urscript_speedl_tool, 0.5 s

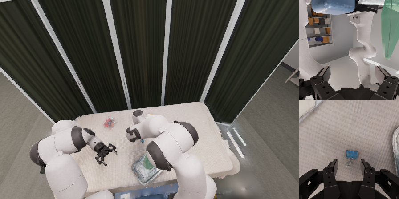R -107 1026 530, 0 100 0, 39 0 -92, 46. L -299 918 305, 78 -12 -62, 62 0 78, 85. Camera 1107, -3 73 68, 100 4 0

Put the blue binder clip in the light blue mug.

speedl(in_tool([-0.018, 0.016, 0.048, -0.01, 0.00, 0.04]), a=5) # right
rq_move(115) # right
speedl(in_tool([0.000, 0.000, 0.000, 0.00, 0.00, 0.00]), a=5) # left
rq_move(0) # left
